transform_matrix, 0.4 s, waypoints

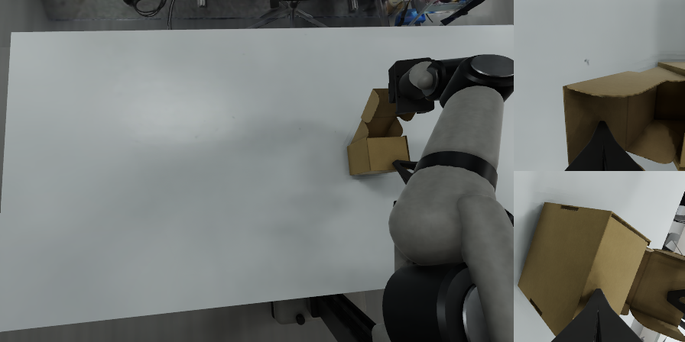R 406 7 110, 62 35 -70, 62 34 71, 0. L 551 15 135, 9 -22 -97, -100 2 -10, 0. Camera 347 381 624, 12 -8 -99, -7 -100 7
right matrix: -0.489 0.615 0.618 0.406 0.872 0.338 0.354 0.007 0.008 0.712 -0.702 0.110; gripper: 0.000
left matrix: -0.037 -0.995 0.091 0.551 -0.975 0.016 -0.223 0.015 0.220 -0.097 -0.971 0.135; gripper: 0.000

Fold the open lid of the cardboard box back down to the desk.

right matrix: -0.491 0.623 0.609 0.405 0.871 0.339 0.355 0.007 0.014 0.705 -0.709 0.108
left matrix: -0.042 -0.992 0.118 0.569 -0.963 0.009 -0.271 0.012 0.268 -0.125 -0.955 0.114
